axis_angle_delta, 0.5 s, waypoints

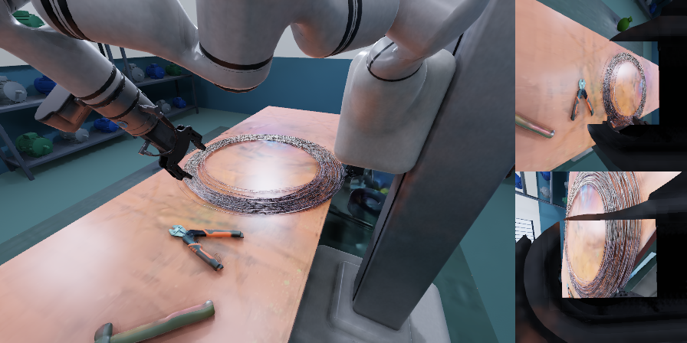R 34 -178 12, 61 50 -61, -48 -38 -79, 0. L 324 330 260, 0 -62 -78, 1 -78 62, 62. Camera 29 631 472, 37 -77 -52, -90 -43 0

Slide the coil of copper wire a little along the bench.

right position: -1.4 -1.3 1.6; rotation: 0.11 -0.84 -0.54 1.0; gripper: 4.0
left position: 0.0 0.0 -0.1; rotation: 0.49 -0.17 0.85 0.1; gripper: 6.2
